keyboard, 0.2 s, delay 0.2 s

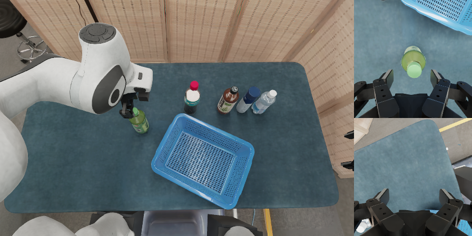R 503 552 110, 0 100 0, -40 0 -92, 85. L -152 613 280, 0 100 -2, -6 -2 -100, 62. Camera 850, 1 93 36, 100 -1 0

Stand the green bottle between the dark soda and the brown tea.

-
